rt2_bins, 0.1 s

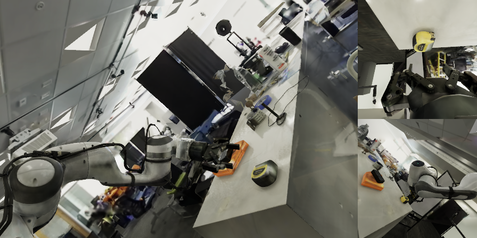R 632 59 124, 14 -75 -64, 99 16 3, 88. Camera 200 -521 405, 56 83 -6, 53 -41 -74

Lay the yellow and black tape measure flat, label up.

0 128 128 128 128 128 128 0
